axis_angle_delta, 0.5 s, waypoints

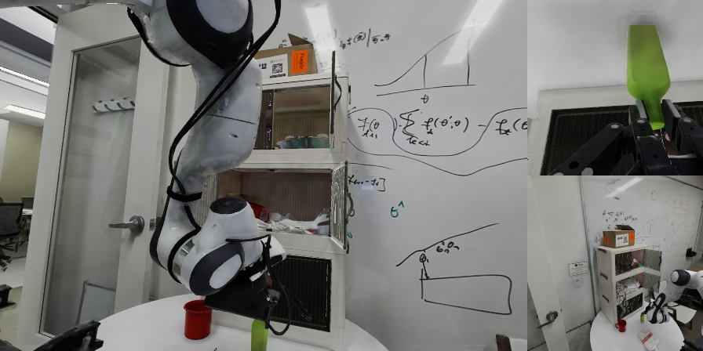R 629 -134 136, 60 3 -80, -4 100 1, 20. Camera 3 -410 423, 91 41 8, 41 -91 4

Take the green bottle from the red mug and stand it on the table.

position: 1.0 0.1 -2.0; rotation: -0.10 -1.00 -0.01 2.1; gripper: 0.0
